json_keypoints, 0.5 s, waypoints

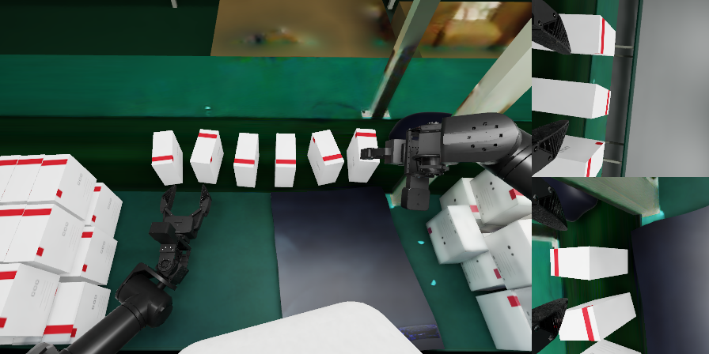R 599 -301 196, 49 2 -87, 4 100 4, 85. L 553 250 109, 100 -2 -2, -2 -100 8, 83. Camera 152 17 856, 50 0 -87, 1 -100 0
{"right": {"points": [540.2, -303.4, 300.1, 597.3, -353.1, 193.2, 601.0, -248.5, 197.9]}, "left": {"points": [433.5, 253.0, 111.9, 552.3, 198.8, 112.9, 554.6, 301.4, 105.1]}}

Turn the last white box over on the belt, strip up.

{"done": true}
